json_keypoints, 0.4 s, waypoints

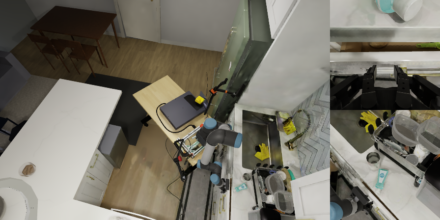R 509 -232 -71, 43 35 -83, 62 -78 -1, 36. Camera 380 -864 1732, -43 34 -84, 61 79 0
{"arm": {"points": [457.6, -274.1, 28.4, 492.0, -210.5, -71.3, 526.5, -254.0, -71.6]}}

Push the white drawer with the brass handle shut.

{"arm": {"points": [476.1, -260.1, 26.4, 513.9, -194.6, -70.8, 548.5, -238.3, -70.8]}}
